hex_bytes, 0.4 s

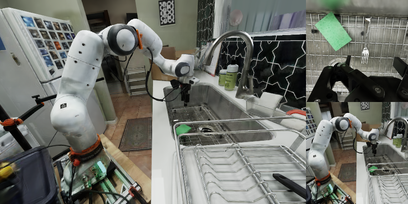R 177 437 816, -11 99 0, -1 0 100, 88. Camera 626, -5 44 90, 99 12 0

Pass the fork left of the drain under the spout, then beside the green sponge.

7FE7F9800800800800013
